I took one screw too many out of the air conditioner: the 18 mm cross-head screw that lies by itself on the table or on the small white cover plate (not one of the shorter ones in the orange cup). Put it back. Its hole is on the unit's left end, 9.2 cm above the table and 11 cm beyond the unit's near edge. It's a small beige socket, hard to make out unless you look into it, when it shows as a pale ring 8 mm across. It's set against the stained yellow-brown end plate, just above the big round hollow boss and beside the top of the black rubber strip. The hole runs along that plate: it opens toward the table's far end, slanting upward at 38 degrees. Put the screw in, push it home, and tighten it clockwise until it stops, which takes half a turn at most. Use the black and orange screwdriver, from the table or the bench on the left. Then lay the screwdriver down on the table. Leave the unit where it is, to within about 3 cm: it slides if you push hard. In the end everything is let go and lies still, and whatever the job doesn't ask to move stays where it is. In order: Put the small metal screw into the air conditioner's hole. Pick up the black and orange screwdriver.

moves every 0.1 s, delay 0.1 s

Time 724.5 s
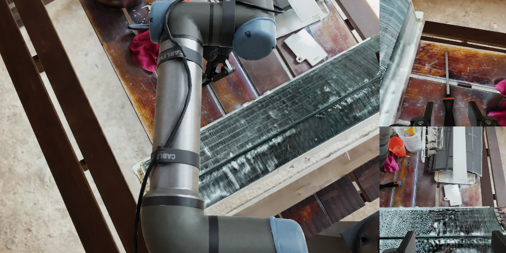C578 R588677326479589541588499548088 L500746335460586467437501578043

L500498500
L500498500
L500498500
hold
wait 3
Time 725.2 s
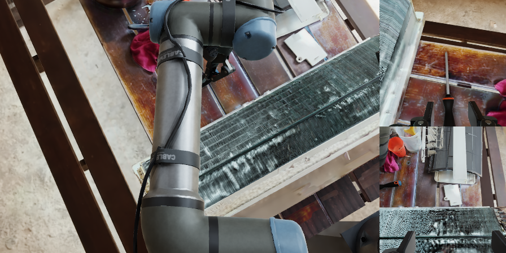C578 R588677326479589541588499548088 L500746335460586467437500578043

hold
hold
hold
hold
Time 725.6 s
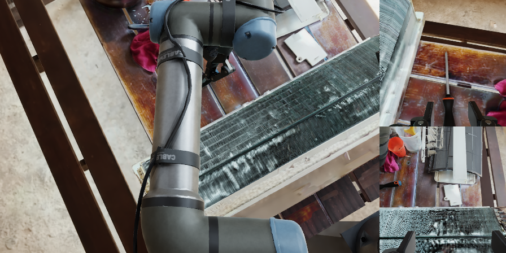C578 R588677326479589541588499548088 L500746335460586467437500578043

hold
hold
hold
hold
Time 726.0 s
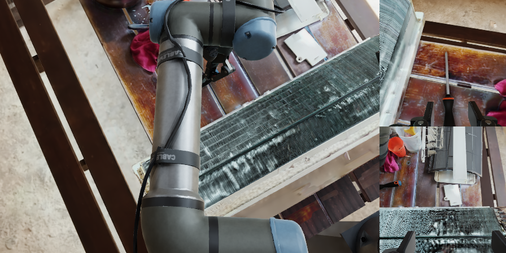C578 R588677326479589541588499548088 L500746335460586467437500578043

hold
hold
hold
hold
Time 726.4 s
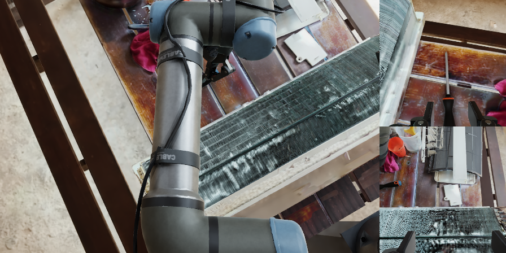C578 R588677326479589541588499548088 L500746335460586467437500578043

done
